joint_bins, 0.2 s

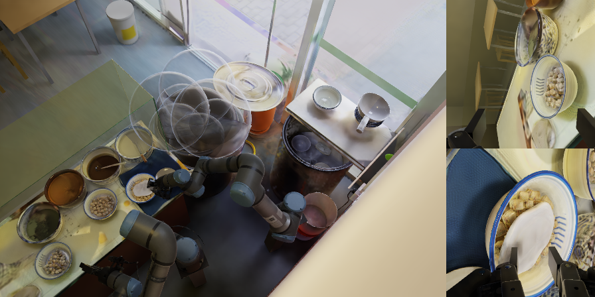R joints 134 -55 99 -176 -81 -101, 430 360 122, 36 57 -74, 39 63 67, 33. L joints 41 -98 -121 -229 -20 -13, 111 759 257, 70 62 -35, -14 -37 -92, 88. Camera -423 294 1993, 43 -19 -88, -40 -91 0

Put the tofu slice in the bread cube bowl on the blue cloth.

128 125 130 129 128 128 115 128 128 128 128 128 128 255
